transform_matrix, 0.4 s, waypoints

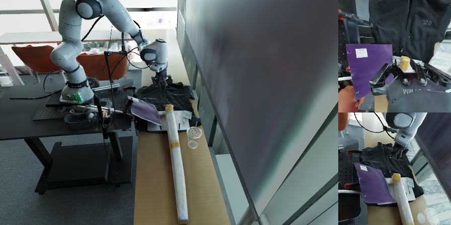R 556 18 200, -1 0 -100, 99 17 -1, 51. Camera 539 -1153 997, 5 75 -66, 100 -6 0
matrix: -0.170 0.985 -0.009 0.556 0.985 0.170 0.004 0.018 0.005 -0.008 -1.000 0.200; gripper: 0.051

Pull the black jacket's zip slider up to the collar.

matrix: -0.014 1.000 -0.003 0.579 1.000 0.014 0.002 0.027 0.002 -0.003 -1.000 0.066; gripper: 0.050
